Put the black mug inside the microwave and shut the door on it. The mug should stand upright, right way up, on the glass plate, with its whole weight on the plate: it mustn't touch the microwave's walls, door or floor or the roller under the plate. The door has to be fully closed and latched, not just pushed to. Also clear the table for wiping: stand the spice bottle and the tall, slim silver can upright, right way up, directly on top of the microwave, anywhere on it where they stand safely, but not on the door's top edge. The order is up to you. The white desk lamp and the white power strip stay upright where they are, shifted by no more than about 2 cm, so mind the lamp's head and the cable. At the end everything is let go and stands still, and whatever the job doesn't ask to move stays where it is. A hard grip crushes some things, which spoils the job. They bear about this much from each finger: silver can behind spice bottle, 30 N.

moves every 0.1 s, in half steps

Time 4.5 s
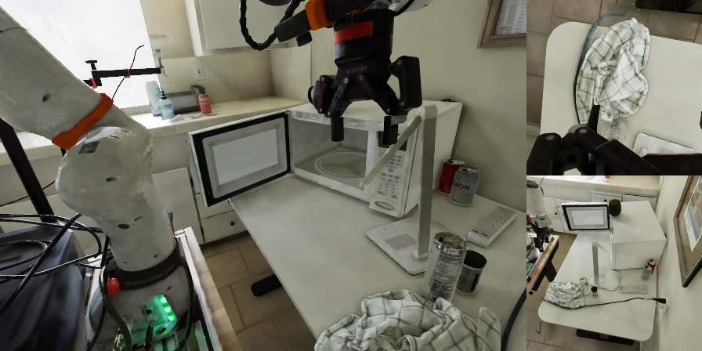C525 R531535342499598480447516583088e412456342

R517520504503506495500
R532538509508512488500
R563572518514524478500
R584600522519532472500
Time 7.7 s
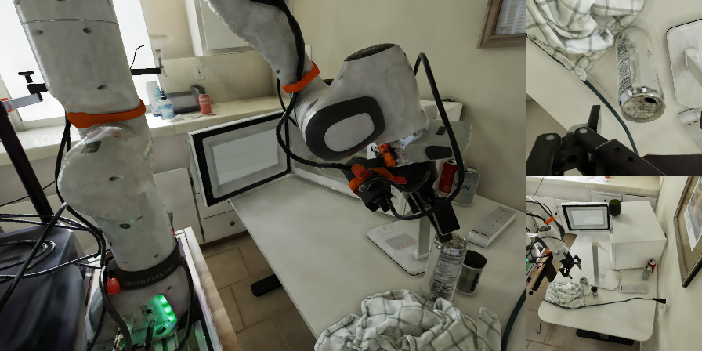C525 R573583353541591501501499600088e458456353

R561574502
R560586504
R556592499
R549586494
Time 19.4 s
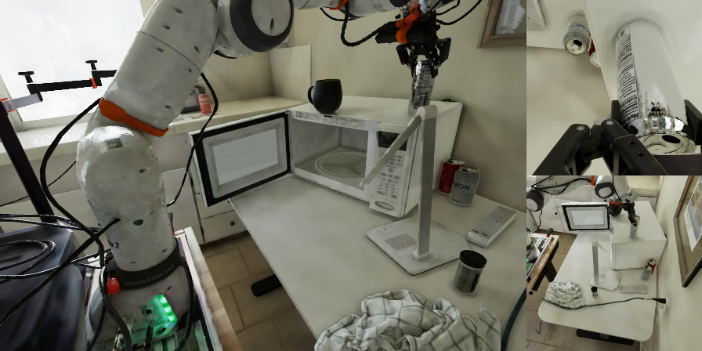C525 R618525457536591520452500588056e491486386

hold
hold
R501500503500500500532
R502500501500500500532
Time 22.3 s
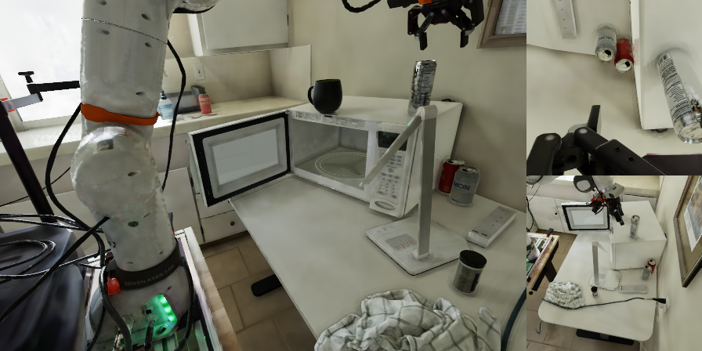C525 R610508426534591522445500584088e475466370

R399552313499486502500
R400556318500486500500
R406570327500486500500
R413584334503486499500
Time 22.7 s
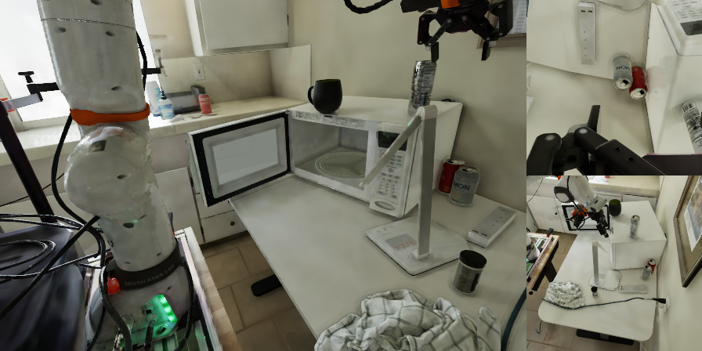C525 R602515399532592524439500580088e463458360

R425604346503486499500
R435622356501486498500
R447640374501486498500
R456652389501486498500
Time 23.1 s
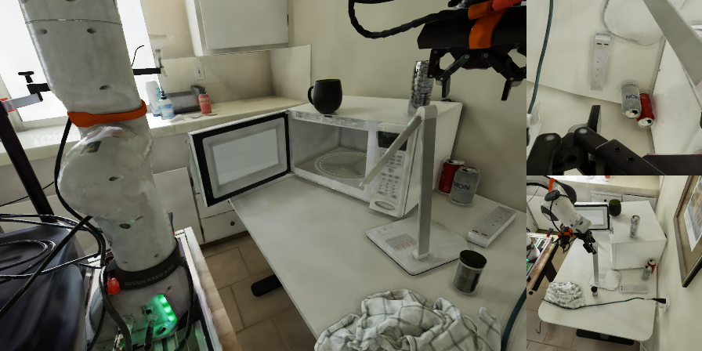C525 R596531377529592527433499575088e459456355

R467664408501486498500
R480672422499488497500
R491678431499488497500
R497684436498490499500
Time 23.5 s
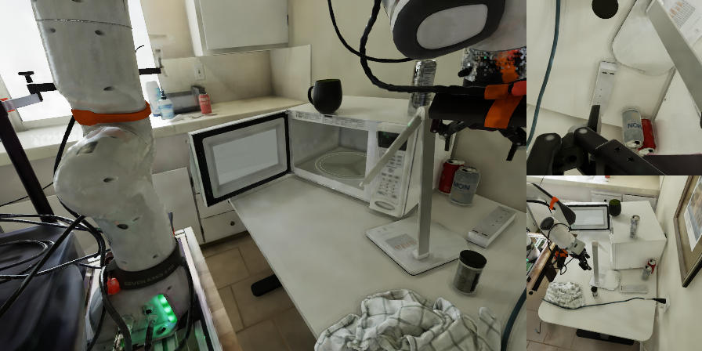C525 R595555365528591530428499570088e464458354

R502684436498490499500
R504684433496490499500
R504672436496490499500
R506660441497490498500
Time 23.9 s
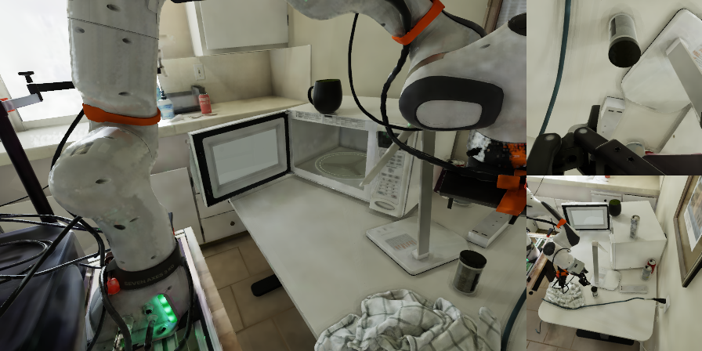C525 R596582355526591532424499565088e477465355

R508626455497492498495
R512598464497494498495
R509556479
R506526492
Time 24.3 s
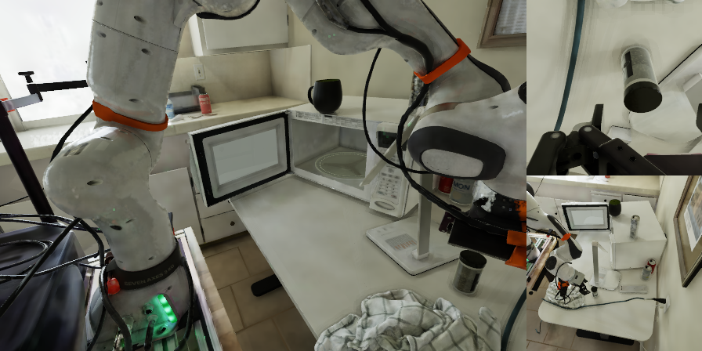C525 R597597350524592532422499563083e486471354

R502506497
hold
R494498498
R491500496
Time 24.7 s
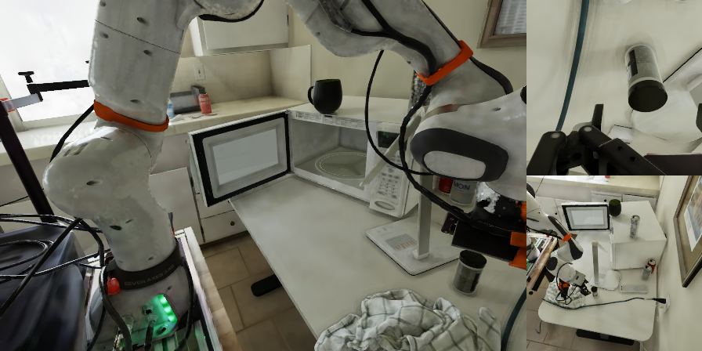C525 R598597350525591532422500562083e488472354

R489500498
R488502497
R487500498
R488498499
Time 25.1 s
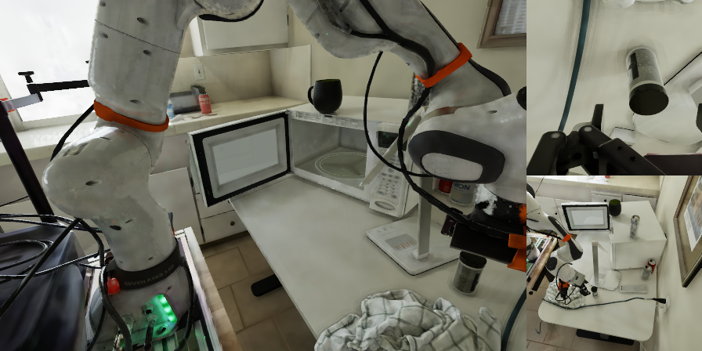C525 R598598349525592531422500563083e487472354

R492496502
R493492503
R496492502
R497494501
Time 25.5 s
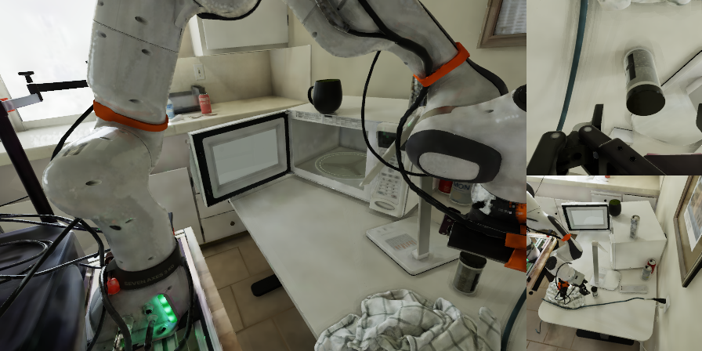C525 R597598350525592531422500563083e487472353

hold
hold
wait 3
R506522509
R509542516
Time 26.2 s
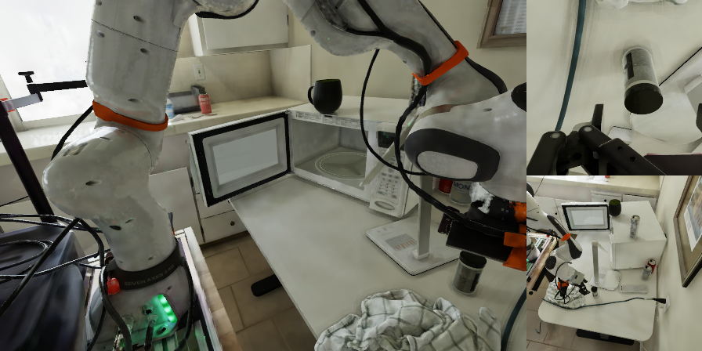C525 R597598350526591531422500563083e487472354

R516566523
R521586526
R528594526
R537596524
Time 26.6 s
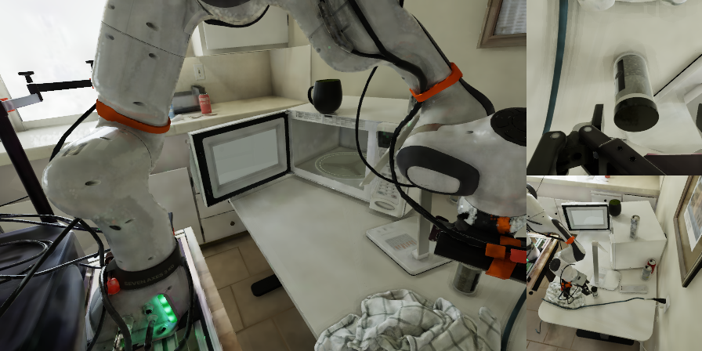C525 R596606354525591532422500563083e490475354

R543586519
R545578516
R540554508
R534534503
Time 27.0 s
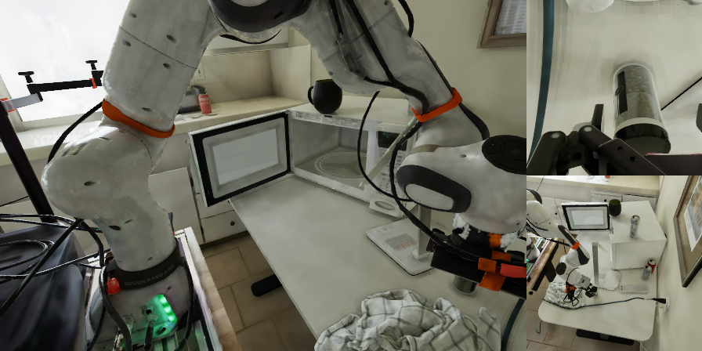C525 R599616358524592531422500563083e496481355

R529520500
R526510498
R523510498
R520510499
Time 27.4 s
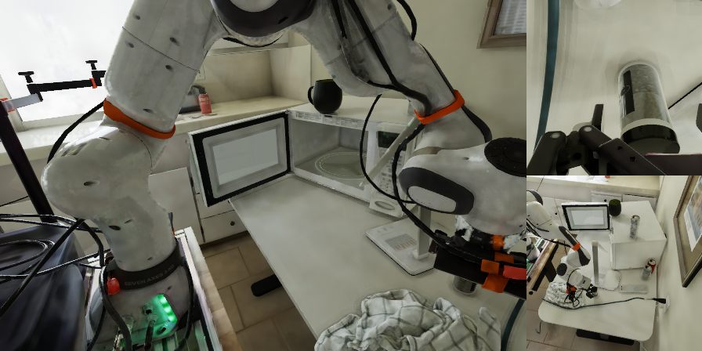C525 R600617357525592531422500563083e497483355

R516512501
R512512501
R507508500
R503502499
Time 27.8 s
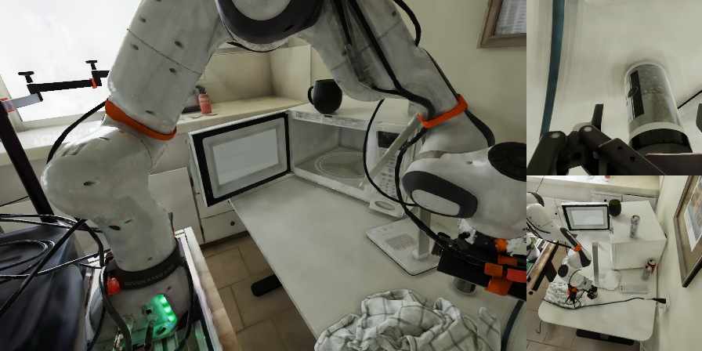C525 R602619357525592531422500563083e499484355

hold
R498496499
R497496501
R496496499
R496496499
R494496501
R494496501
R496496502
R496496502
R494496501
R494496501
R494496501
R494496501
R494498501
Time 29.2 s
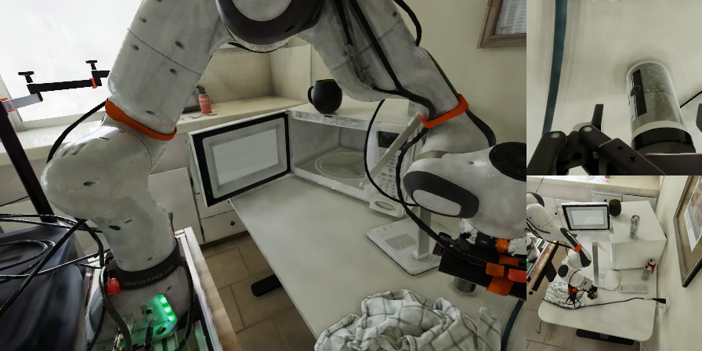C525 R602618357526592531422500563083e499485355

R496500499
hold
hold
hold
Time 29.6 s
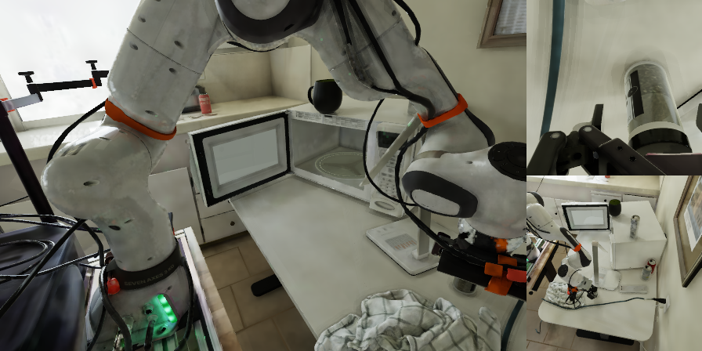C525 R602618357525592531422500563083e499484355

hold
hold
R500500500500500500460
R500500500500500500460
R500500500500500500460
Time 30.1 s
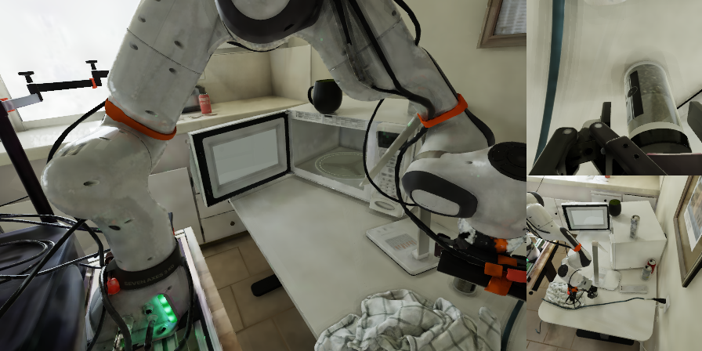C525 R602618357525592531422500563066e499484355

R500500500500500500460
R500500500500500500460
R500500500500500500460
R500500500500500500460
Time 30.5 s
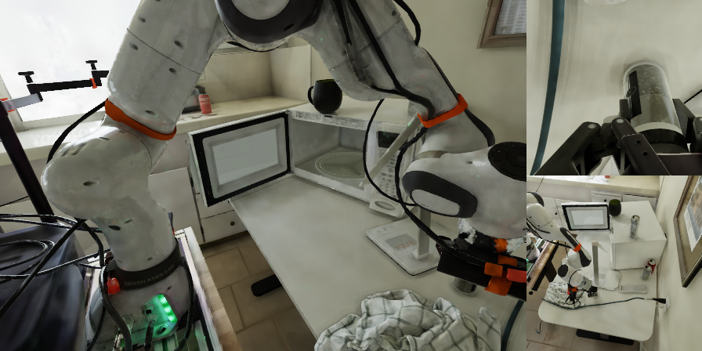C525 R602618357525592531422500563043e499484355

R500500500500500500460
R500500500500500500460
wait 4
R497474501
R496450499
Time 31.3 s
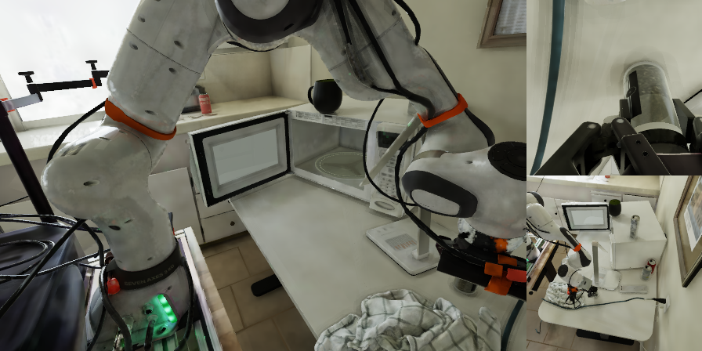C525 R602618357526592531422500563043e498483355

R490412501
R484382499
R478380500
R474392502
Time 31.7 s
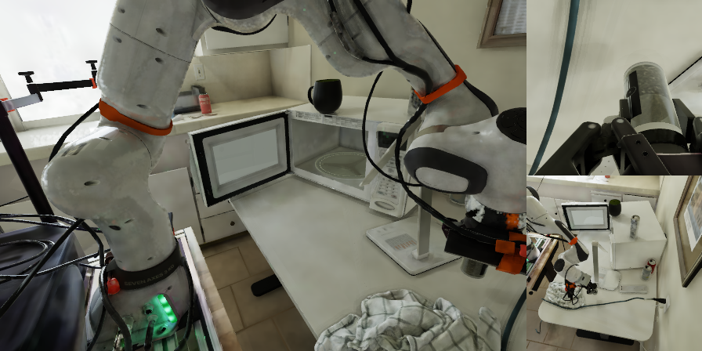C525 R602604357528591532422503562043e492477355

R475430505501502506490
R477466506500502507490
R481492504499502509490
R486504503499502509490
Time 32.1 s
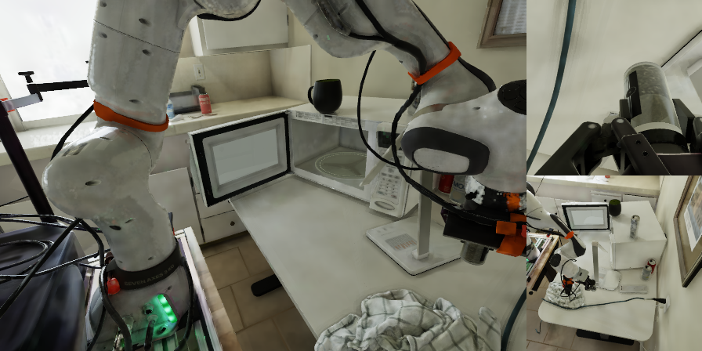C525 R600597357528590532422502562043e487472355

R492504502499502509490
R496500502498502506490
hold
R503496502
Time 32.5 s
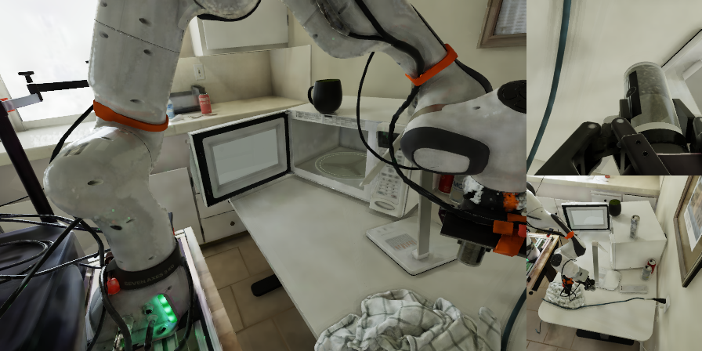C525 R599598357526591531422501562043e487472355

R503496502
R506496499
R504496498
R504498498
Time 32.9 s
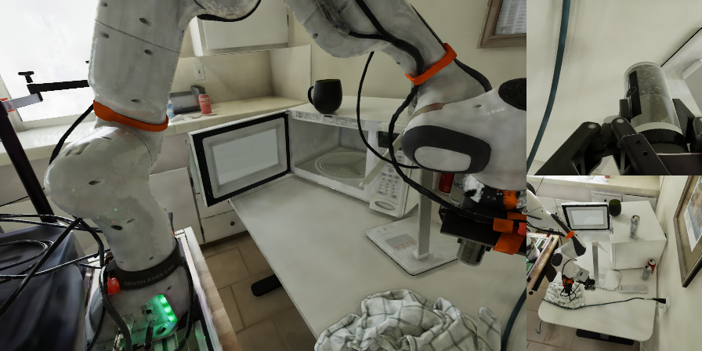C525 R599597357525592531422500563043e487472355

hold
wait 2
R500476507500502500490
R498450513
R493404524500506500490
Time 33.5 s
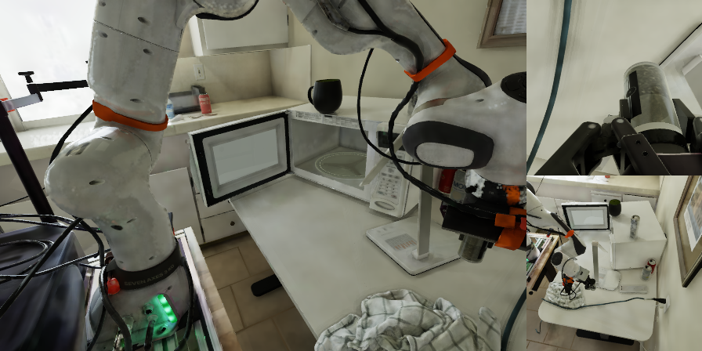C525 R600594358526592531423500563043e485471356

R489368534500508500490
R482336541502508501490
R474322545503510499490
R468318544503510499490
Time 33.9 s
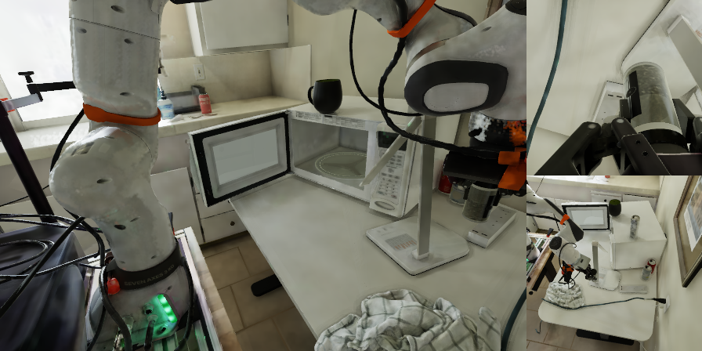C525 R600570364527591530425500566043e475463356

R467320543500512500490
R467326543500512500490
R470328545500510500490
R477330549502510501490
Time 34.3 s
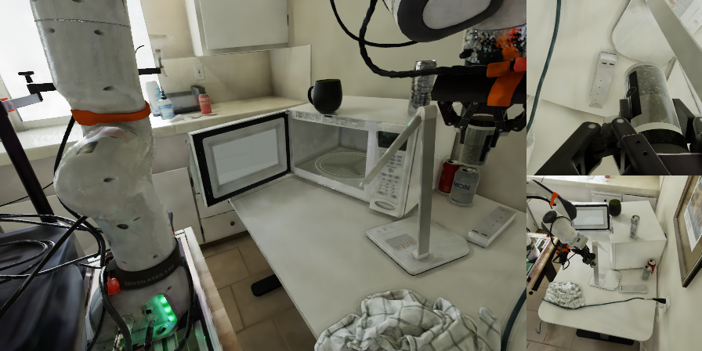C525 R597546369528591529428500570043e462457354

R483330551502510501490
R487342573500512500490
R490352594500512500490
R492394634500512500490
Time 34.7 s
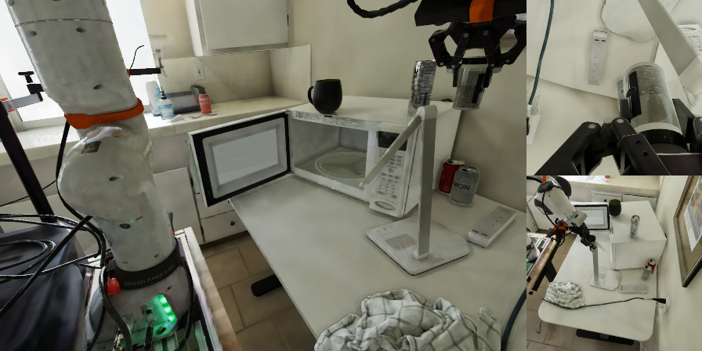C525 R593520377530591527433500574043e453454353

R495430663500510500490
R498482679500508500490
R501518686500508500490
R508542686498508499490
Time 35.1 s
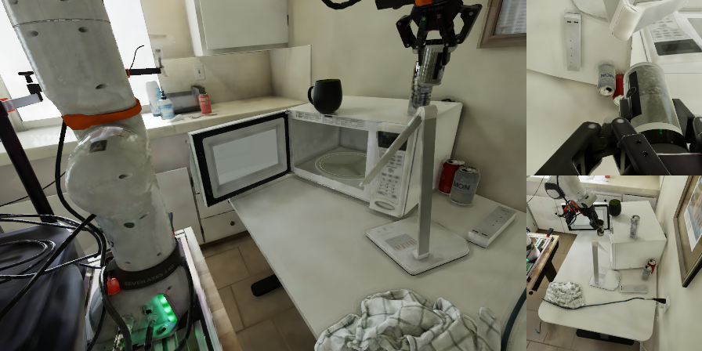C525 R589512405530592526437499577042e453454357

R518552685499508497490
R524556687501508496490
R526554688501506496490
R526552688501506496490
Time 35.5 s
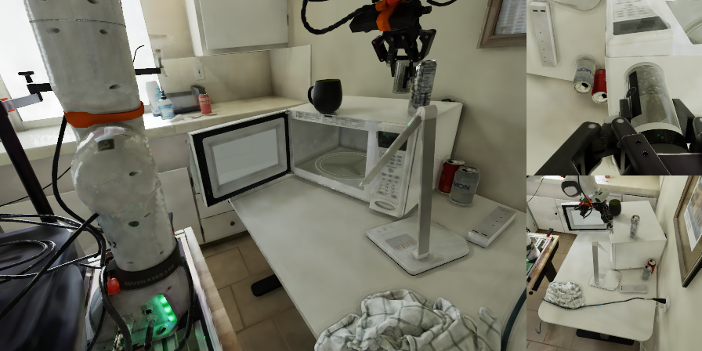C525 R587520431530592523440500580042e458457364

R526550692502506494490
R526546678503506495490
R526544666503506495490
R527556626503504495490
